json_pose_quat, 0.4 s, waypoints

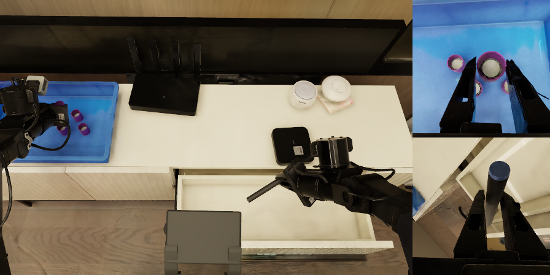R 404 -192 112, 35 44 -83, -60 -58 -55, 14. L 590 398 119, 76 -1 -65, -1 -100 0, 25. Camera 150 1 854, 44 0 -90, 3 -100 2
{"right": {"position": [0.404, -0.192, 0.112], "rotation": [0.280, -0.884, 0.365, -0.080], "gripper": 0.014}, "left": {"position": [0.590, 0.398, 0.119], "rotation": [0.003, 0.907, -0.007, 0.421], "gripper": 0.025}}

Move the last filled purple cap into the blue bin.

{"right": {"position": [0.395, -0.196, 0.101], "rotation": [0.270, -0.863, 0.426, -0.032], "gripper": 0.000}, "left": {"position": [0.599, 0.450, 0.117], "rotation": [-0.014, 0.905, 0.032, 0.423], "gripper": 0.019}}
